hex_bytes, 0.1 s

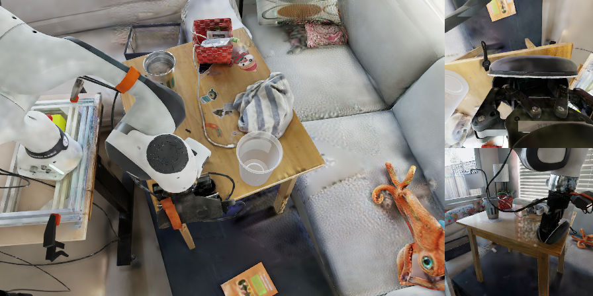R -104 814 280, -3 99 15, -98 0 -21, 78. Camera 838, 0 89 45, 100 0 0

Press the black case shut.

800800800800800800000
